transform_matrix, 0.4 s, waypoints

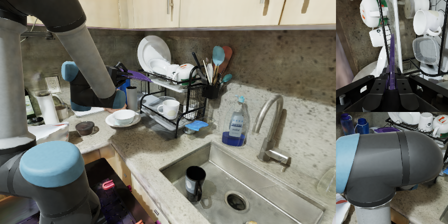R 420 356 506, 97 12 -21, -22 12 -97, 4. Camera -14 -401 700, 62 66 -42, 73 -68 3
matrix: 0.092 -0.224 0.970 0.420 -0.985 0.121 0.121 0.356 -0.145 -0.967 -0.209 0.506; gripper: 0.004

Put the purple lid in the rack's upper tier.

matrix: 0.166 -0.133 0.977 0.511 -0.979 0.094 0.179 0.367 -0.115 -0.987 -0.114 0.587; gripper: 0.000
